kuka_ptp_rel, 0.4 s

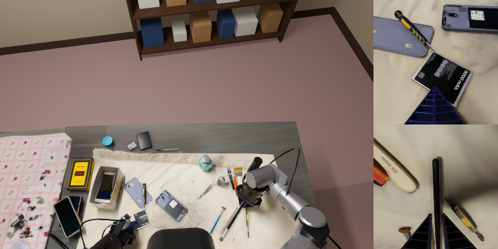R joints -51 -63 62 -77 -90 70 -29, 326 -308 27, -13 12 -98, -64 -77 -1, 17. L joints 18 52 -27 -114 38 15 100, 279 200 15, 62 -46 -64, -60 -80 0, 0. Camera 65 -45 1320, 48 -2 -88, -5 -100 -1

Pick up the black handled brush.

R: PTP_REL {A1 0.30, A2 1.15, A3 0.30, A4 1.58, A5 0.32, A6 -0.62, A7 -0.72}
R: GRIP(16.6)
